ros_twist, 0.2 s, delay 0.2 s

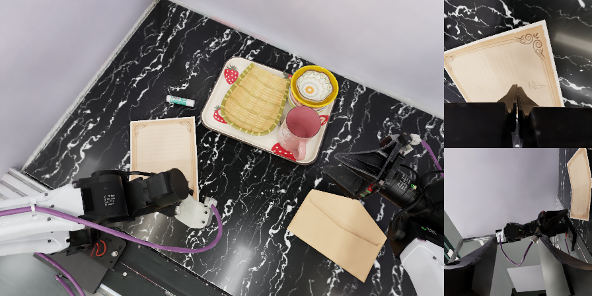R 382 -125 229, 20 98 -4, -18 0 -98, 50. L 202 169 84, 40 -20 -89, -91 -20 -36, 0. Camera 148 1 766, 28 15 -95, 47 -88 0

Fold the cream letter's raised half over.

right_twist: {linear: {x: 0.000, y: 0.000, z: 0.000}, angular: {x: 0.00, y: 0.00, z: 0.00}}
right_gripper: {position: 0.050}
left_twist: {linear: {x: -0.002, y: 0.001, z: -0.058}, angular: {x: 0.02, y: 0.02, z: 0.01}}
left_gripper: {position: 0.000}
